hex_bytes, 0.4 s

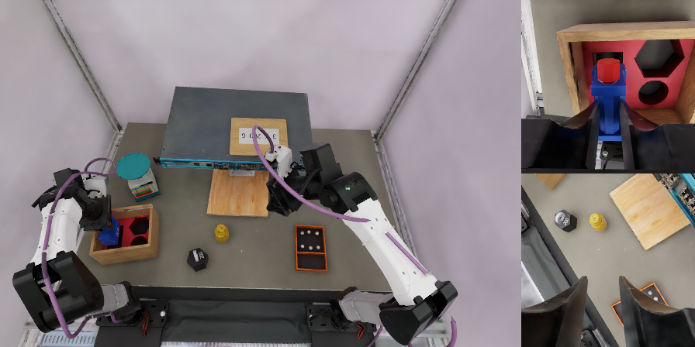R 52 668 374, -69 65 32, 55 17 82, 38. L -456 844 376, -5 94 33, 99 0 16, 22. Camera 964, 2 82 57, 100 -3 0

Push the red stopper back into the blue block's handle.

80080080080080080090F7CB80889880080B806FFF
